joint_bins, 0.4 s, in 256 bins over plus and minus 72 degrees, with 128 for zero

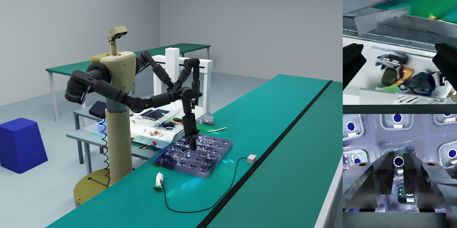R joints -27 102 55 -44 21 94 47, 550 -105 55, 17 0 -98, -24 -97 -4, 11. L joints -126 -78 111 -112 -34 140 -38, 406 427 118, -1 0 -100, 1 -100 0, 78. Camera 984 -1679 859, -32 88 -34, 94 34 0

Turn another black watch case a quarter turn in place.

126 126 127 127 128 127 128 77 128 128 128 128 128 128 128 255
